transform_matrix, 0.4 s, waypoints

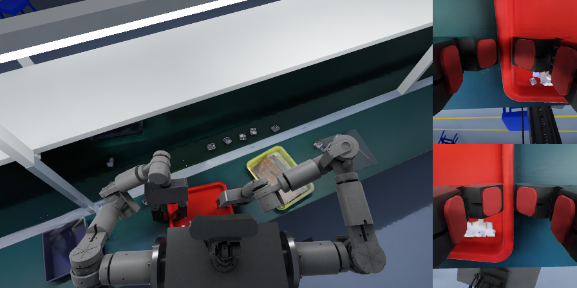R 326 -45 20, 18 20 -96, 17 -97 -17, 2. L 265 241 22, -22 6 -97, 7 -99 -8, 2. Camera -115 13 1293, 53 -1 -85, -5 -100 -2
right matrix: 0.970 0.168 0.177 0.326 0.131 -0.971 0.202 -0.045 0.206 -0.172 -0.963 0.020; gripper: 0.002
left matrix: 0.972 0.075 -0.224 0.265 0.091 -0.994 0.064 0.241 -0.218 -0.083 -0.972 0.022; gripper: 0.002

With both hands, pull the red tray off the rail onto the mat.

right matrix: 0.969 0.171 0.176 0.324 0.134 -0.970 0.202 -0.036 0.206 -0.172 -0.963 0.020; gripper: 0.000
left matrix: 0.971 0.083 -0.225 0.261 0.099 -0.993 0.064 0.250 -0.219 -0.085 -0.972 0.022; gripper: 0.000
